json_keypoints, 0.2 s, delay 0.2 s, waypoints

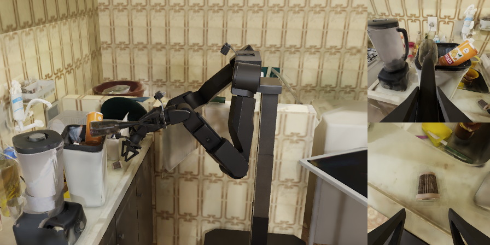R 578 89 56, 45 28 -85, 53 -85 1, 60. L 399 386 362, 95 22 -20, 23 -97 2, 25. Camera 15 1776 880, 15 -93 -34, -99 -15 0
{"right": {"points": [523.1, 55.6, 157.4, 556.1, 123.2, 55.7, 599.0, 55.2, 56.1]}, "left": {"points": [284.7, 359.6, 385.9, 404.3, 364.2, 361.9, 394.1, 407.7, 361.1]}}

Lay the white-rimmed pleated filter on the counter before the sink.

{"right": {"points": [519.7, 31.6, 285.8, 541.6, 99.9, 181.1, 591.6, 34.6, 181.3]}, "left": {"points": [304.0, 361.4, 456.8, 414.7, 376.6, 411.7, 410.2, 396.1, 411.7]}}
